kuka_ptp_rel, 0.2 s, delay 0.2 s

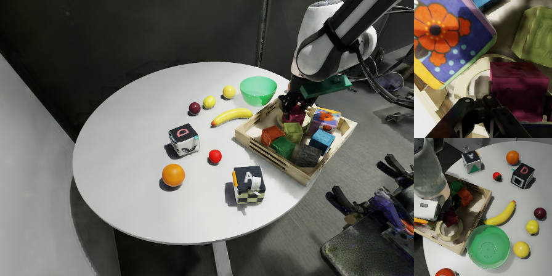R joints 6 28 -2 -126 3 154 16, 549 36 59, -1 0 -100, 22 98 -1, 48. Camera 164 528 547, 65 -25 -72, -44 -89 -9

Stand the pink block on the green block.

PTP_REL {A1 1.81, A2 -6.01, A3 0.94, A4 -3.06, A5 -1.28, A6 -2.72, A7 -0.69}
GRIP(7.5)
